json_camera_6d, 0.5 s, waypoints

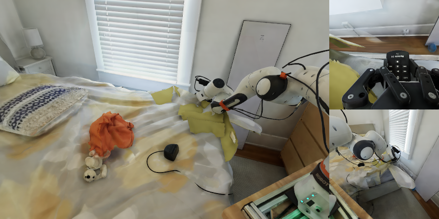R 273 -64 1354, -15 27 95, 94 34 5, 49. Camera 712, 4 -83 -56
{"arm": {"position": [0.273, -0.064, 1.354], "rotation": [0.311, -0.901, 0.304, 0.939, 0.340, 0.048], "gripper": 0.049}}

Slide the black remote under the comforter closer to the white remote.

{"arm": {"position": [0.272, -0.054, 1.338], "rotation": [0.349, -0.879, 0.326, 0.906, 0.405, 0.122], "gripper": 0.009}}
